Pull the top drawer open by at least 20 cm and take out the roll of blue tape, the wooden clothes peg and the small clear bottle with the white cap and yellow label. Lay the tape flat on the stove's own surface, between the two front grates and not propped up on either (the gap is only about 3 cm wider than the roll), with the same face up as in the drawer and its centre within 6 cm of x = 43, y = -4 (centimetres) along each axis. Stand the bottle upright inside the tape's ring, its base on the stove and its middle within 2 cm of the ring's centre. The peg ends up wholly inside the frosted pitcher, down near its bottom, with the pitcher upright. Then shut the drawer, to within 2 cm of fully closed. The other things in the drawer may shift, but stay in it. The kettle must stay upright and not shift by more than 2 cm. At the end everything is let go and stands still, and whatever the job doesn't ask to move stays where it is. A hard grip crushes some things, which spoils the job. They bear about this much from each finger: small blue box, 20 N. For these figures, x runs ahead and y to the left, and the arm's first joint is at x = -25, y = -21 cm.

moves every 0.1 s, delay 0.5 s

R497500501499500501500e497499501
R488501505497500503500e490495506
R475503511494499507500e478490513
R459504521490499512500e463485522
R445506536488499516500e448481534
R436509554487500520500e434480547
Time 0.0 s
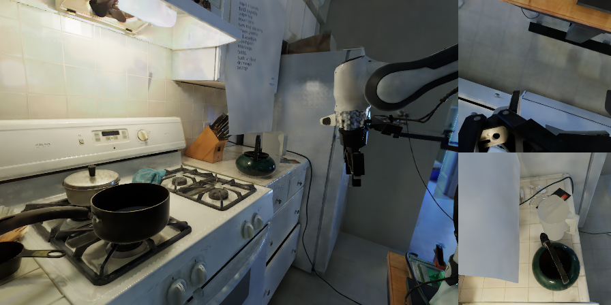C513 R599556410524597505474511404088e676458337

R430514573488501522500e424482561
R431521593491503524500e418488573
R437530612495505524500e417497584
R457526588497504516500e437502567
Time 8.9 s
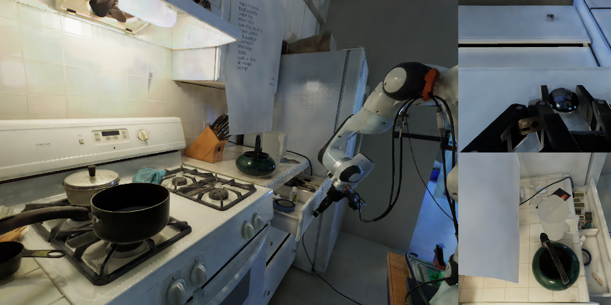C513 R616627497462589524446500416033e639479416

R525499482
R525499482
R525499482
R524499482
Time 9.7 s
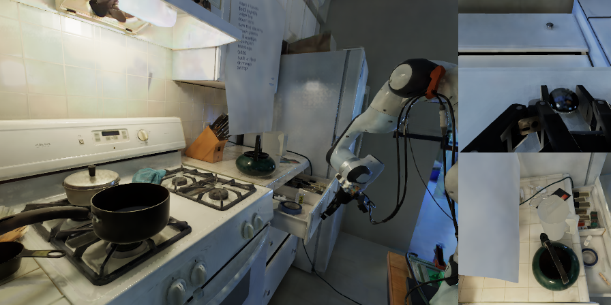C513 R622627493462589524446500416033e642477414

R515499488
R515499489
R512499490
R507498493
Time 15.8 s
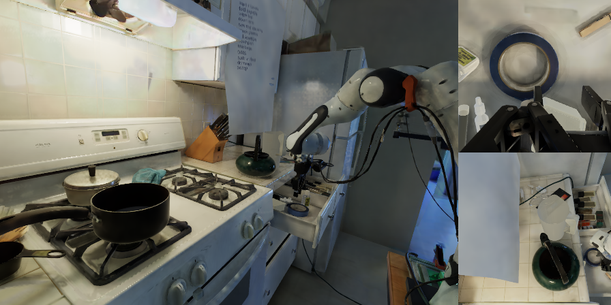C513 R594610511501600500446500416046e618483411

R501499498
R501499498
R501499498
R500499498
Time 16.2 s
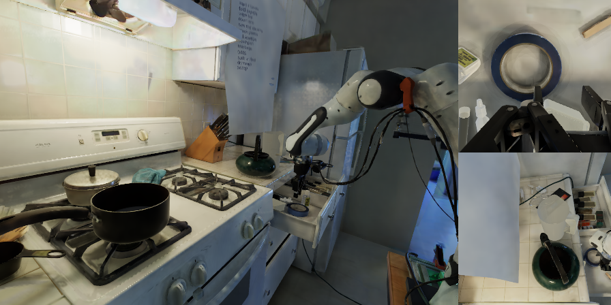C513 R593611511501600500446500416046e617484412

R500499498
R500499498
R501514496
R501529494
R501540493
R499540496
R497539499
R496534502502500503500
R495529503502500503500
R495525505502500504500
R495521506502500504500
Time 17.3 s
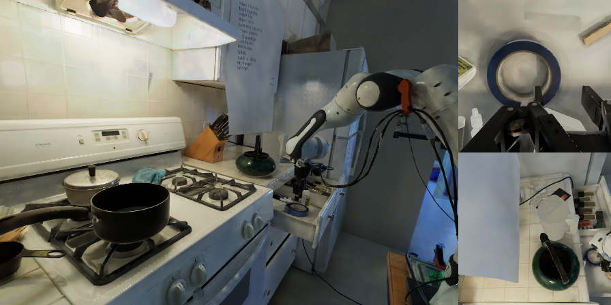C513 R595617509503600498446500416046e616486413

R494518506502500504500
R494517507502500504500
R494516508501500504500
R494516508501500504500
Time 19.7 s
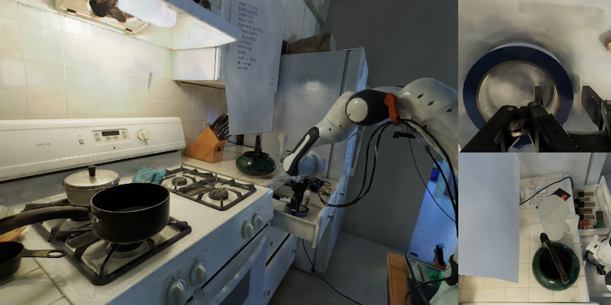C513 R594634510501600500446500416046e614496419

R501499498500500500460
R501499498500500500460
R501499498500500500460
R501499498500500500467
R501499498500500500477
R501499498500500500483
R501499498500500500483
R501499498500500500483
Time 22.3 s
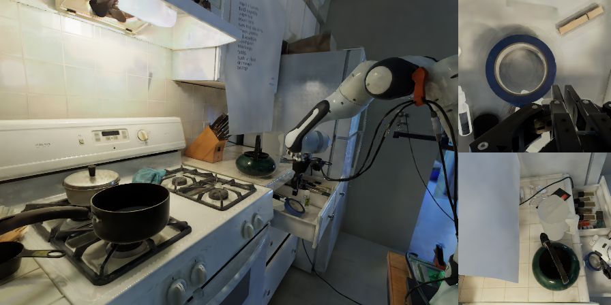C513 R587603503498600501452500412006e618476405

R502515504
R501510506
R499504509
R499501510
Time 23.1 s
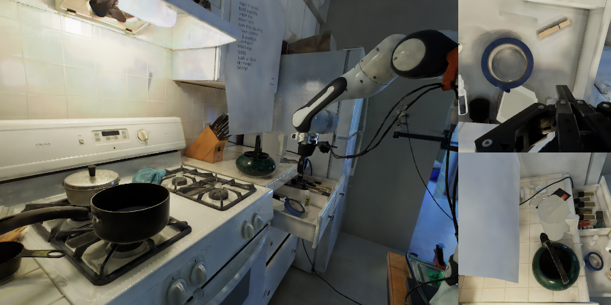C513 R588584495497600499456498410000e624466394

R512544514508506512533
R513545512508506512524
R511544511508506512515
R506530508506504509505
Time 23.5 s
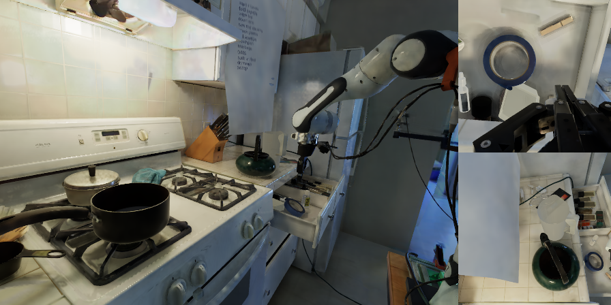C513 R588585497495600501455499411008e624466395

R503527508505503507500
R499523508505502506500
R497523508504502506500
R497518506503501505500
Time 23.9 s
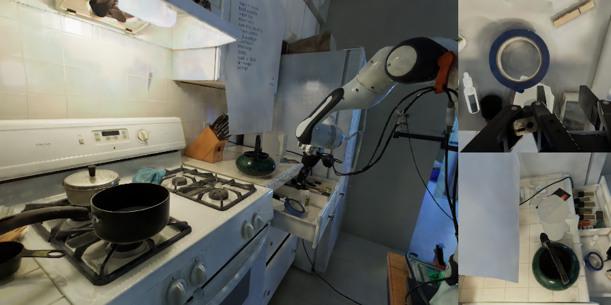C513 R591597501483598510450500414043e624469399

R497517506501500503500
R496514506
R494513508
R492512509
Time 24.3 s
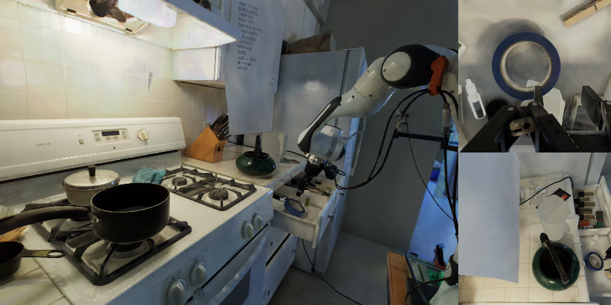C513 R593605503476596516446501416046e626472404

R492512510
R493512511
R493512511
R494510511
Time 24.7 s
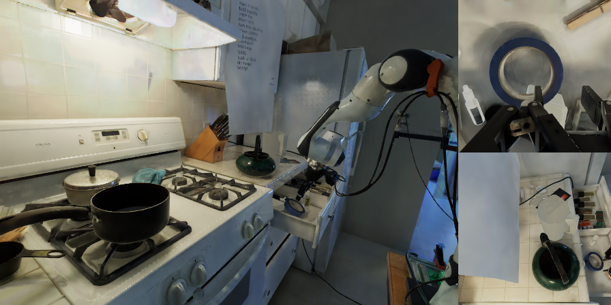C513 R593610502474595517446501416046e626474407

R494508511
R495505510
R495503510
R495502509
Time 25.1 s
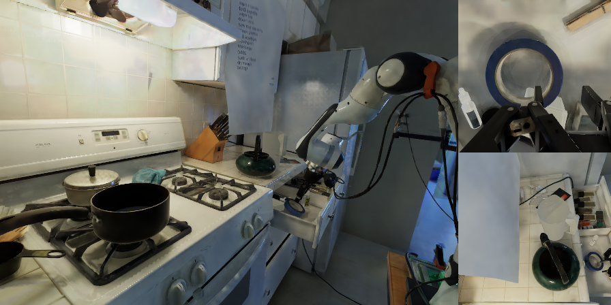C513 R592613502474595517446501416046e625476408

R495502509
R496502507
R498503505
R499502502
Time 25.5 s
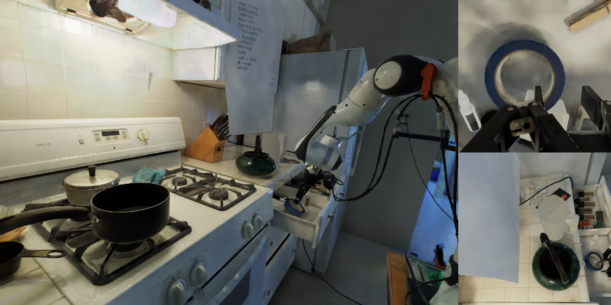C513 R592615503474595517446501416046e625477409

hold
hold
hold
hold
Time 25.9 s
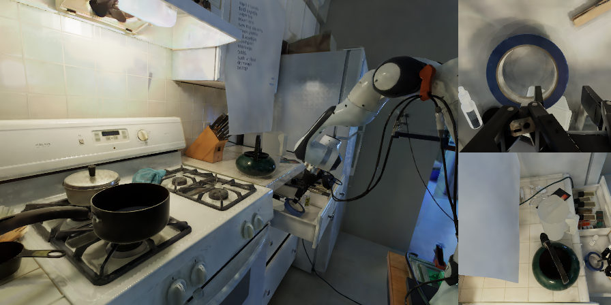C513 R591615505473595518446501416046e625478410

hold
hold
hold
hold
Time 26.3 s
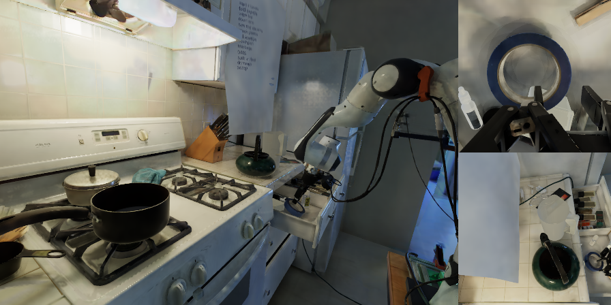C513 R591615506473595518446500416046e625479411

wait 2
R498509495
R496517493
R496523491
R498521493
R500521497
R500519500
R499517503
R499516505
R498515507
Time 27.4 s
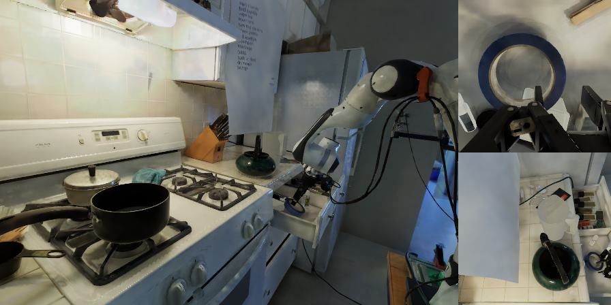C513 R589619503472594517446499416046e625480412

R498514507
R497514508
R497514507
R498511507
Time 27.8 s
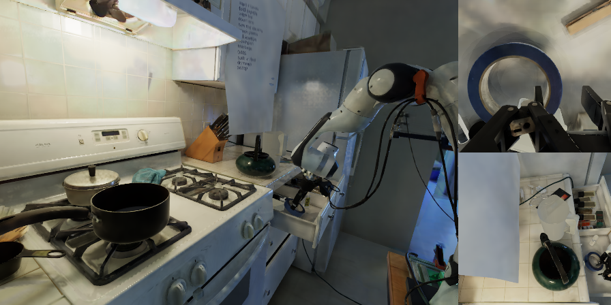C513 R588623502472595517446499416046e624482413

R499509507
R500506506
R500505506
R500504505
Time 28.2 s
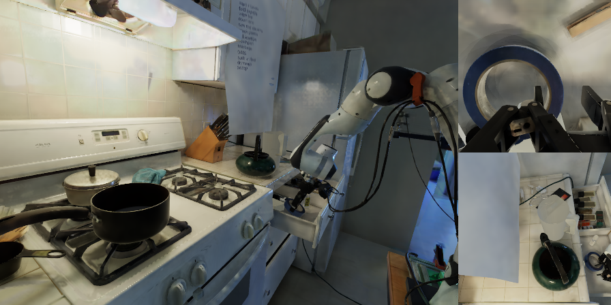C513 R588625503473595517446499416046e623484415

R500505505
R500505504
R500504503
R500502502
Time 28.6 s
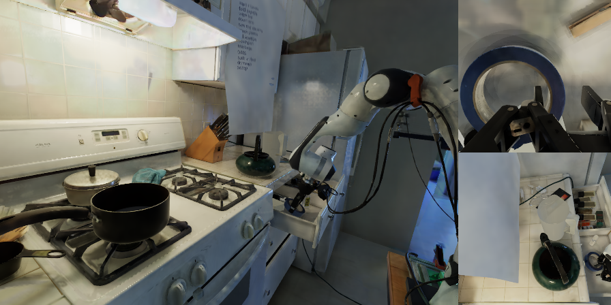C513 R587627503473595517446499416046e623485416

hold
hold
hold
hold
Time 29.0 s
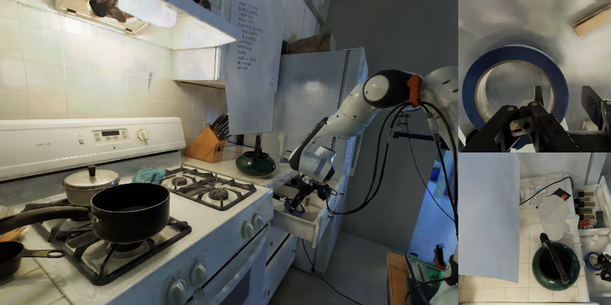C513 R587627504473595518446500416046e623486416

hold
hold
R501499499499500500460
R501499499499500500460
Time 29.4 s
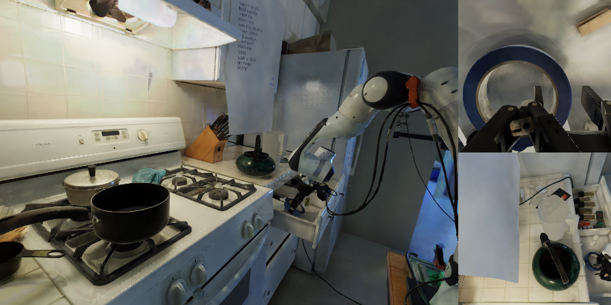C513 R587628505473595518446500416046e623486417

R500499499499500500460
R500499499499500500468
R500499499499500500478
R500499499499500500482
R500499499499500500482
R500499499499500500482
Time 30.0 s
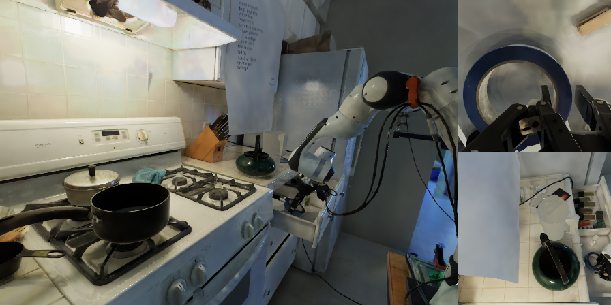C513 R587628505473595518446500416027e623486417

hold
hold
hold
hold
R501489496499500498490
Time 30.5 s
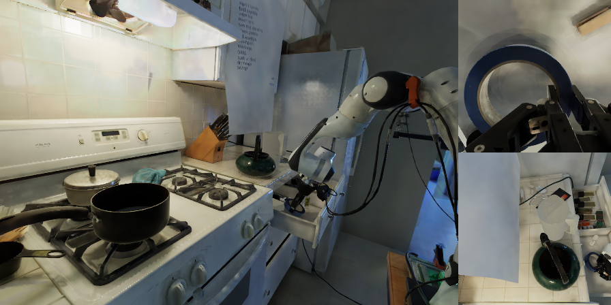C513 R587628504473595518446500416018e623486417

R502478493498499497490
R502456488497498494490
R502437482496497492490
R502424476495496491490
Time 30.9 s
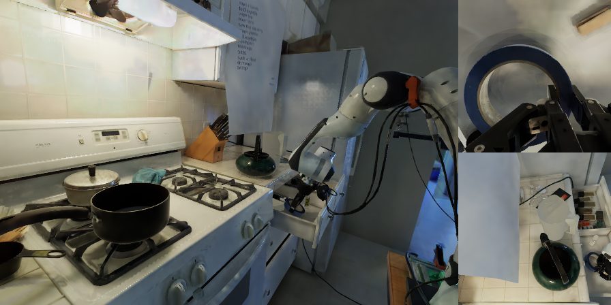C513 R587628504472595517446500416018e623486416

R502418471495496490490
R503418469495497490490
R504421470495497490490
R504423472495497490490
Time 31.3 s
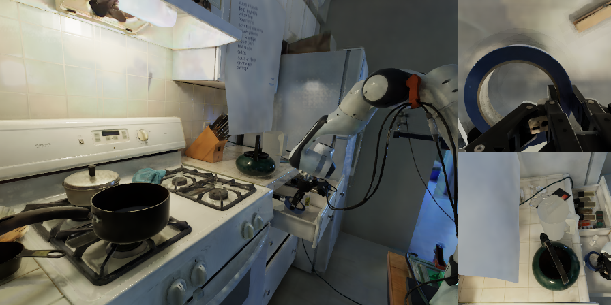C513 R588623504476596514448499415018e621483413

R503425474495496490490
R502426477495496491490
R499425481495496491490
R498447489497497494490
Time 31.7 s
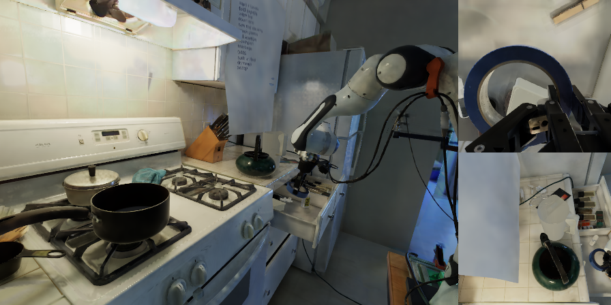C513 R587599500486599508452500412018e621471400

R497469496499498496490
R497490501
R497501503
R496503504
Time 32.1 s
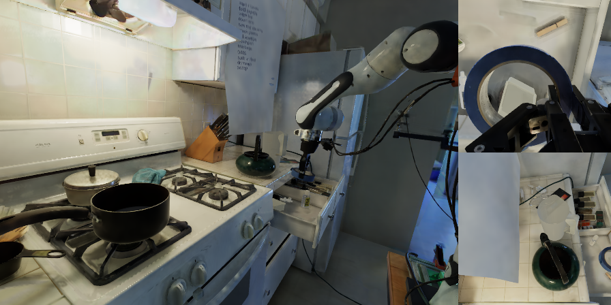C513 R589574491497600500456499410018e627462388

R495502505
R495501505
R496500506
R498500505
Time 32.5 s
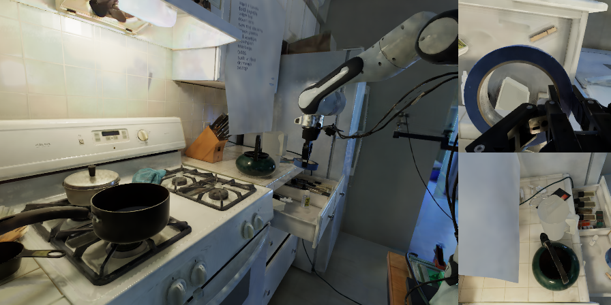C513 R589566489499600499457498410018e630459384

R499500504
R500500502
hold
hold
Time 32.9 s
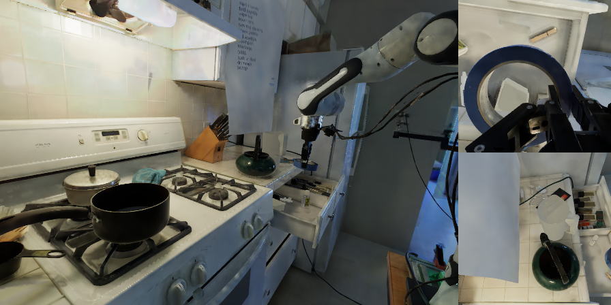C513 R589566489501600499458499409018e629459385

hold
R483500496500497500490e496501500
R436501482500488498490e481506500
R372504455500475497490e460513497
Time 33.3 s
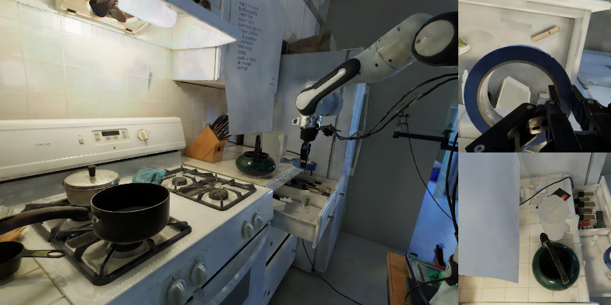C513 R588566490501600499458500409018e627460385

R384505457500478497490e462512498
R345509424500470495490e446519492
R396509444499479495490e461516496
R367510407499471494490e449522487
R409507432499479496490e463517491
R382509389499471495490e452523480
R419507418499479496490e465518485
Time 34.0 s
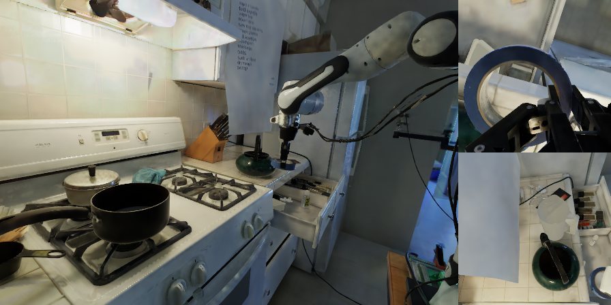C513 R558566479502600501476501403017e620462383

R406510383498475496490e459523476
R439508419498483497490e471517484
R438508404498481497490e470519479
R454507421499484497490e476517482
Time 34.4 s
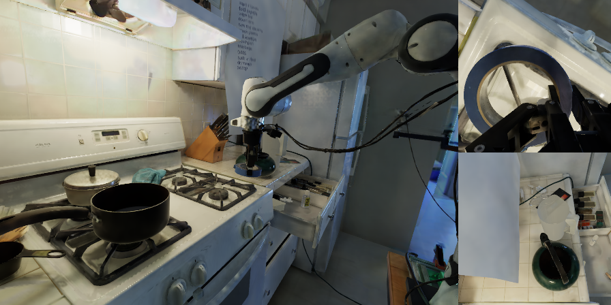C513 R517570449505600503506502400017e606467378

R471504447499489497490e483512489
R486502474499494498490
R497500496499498498490
R503498505
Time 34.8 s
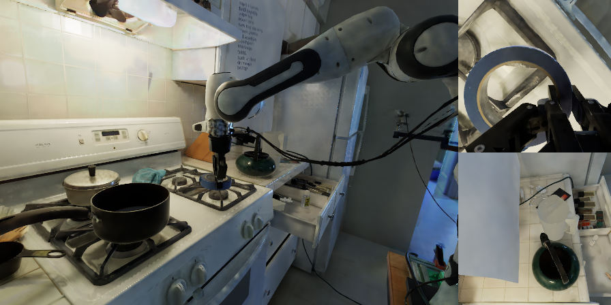C513 R493572416506600503529501404017e597472371

R504498504
R503499501
R502499499
R500500498
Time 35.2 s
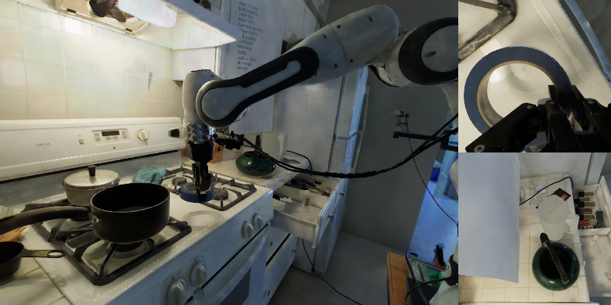C513 R485574402507600504537501407017e593475367

R500501497
R499501498
hold
hold
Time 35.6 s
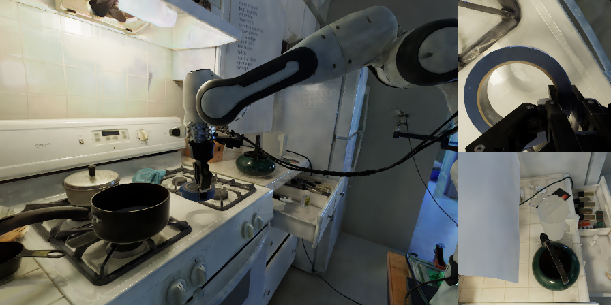C513 R486573404508600504536501407017e592475368

hold
hold
hold
hold
